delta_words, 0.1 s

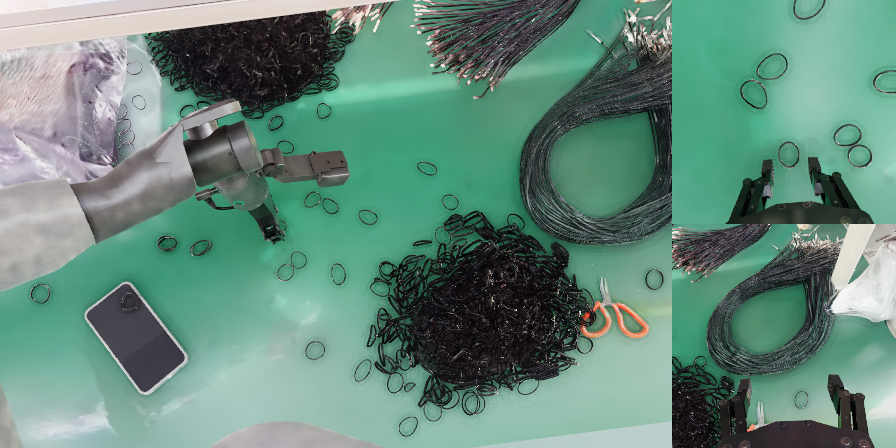R 457 683 221, 4 59 81, 100 -2 -4, 72. L -94 865 324, 15 99 5, 30 0 -95, 34. Camera 896, 0 94 35, 100 0 0

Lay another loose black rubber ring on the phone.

L right 3 down 5 away 1 tipaway 0 close 1
